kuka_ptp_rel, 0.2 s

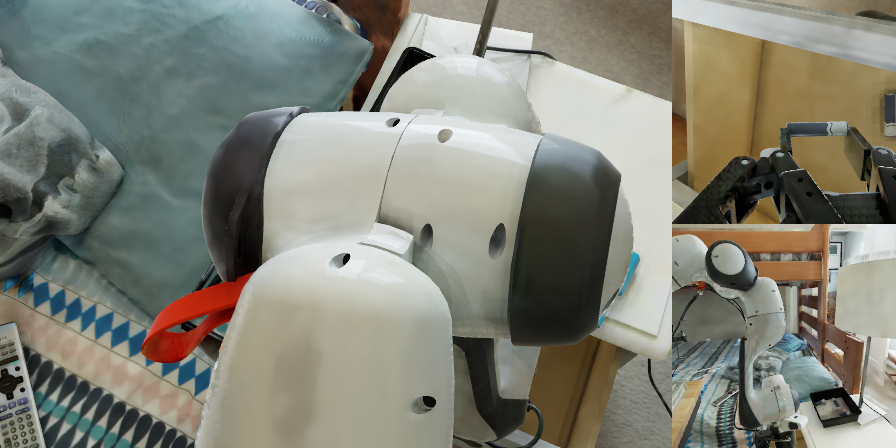R joints 12 65 -17 -112 -86 165 84, 456 -89 75, 9 -48 -87, -13 86 -49, 44. Camera 135 13 1123, 38 15 -91, 36 -93 0

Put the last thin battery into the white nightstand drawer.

PTP_REL {A1 -0.22, A2 2.54, A3 0.16, A4 2.37, A5 0.12, A6 0.19, A7 0.75}
GRIP(3.4)
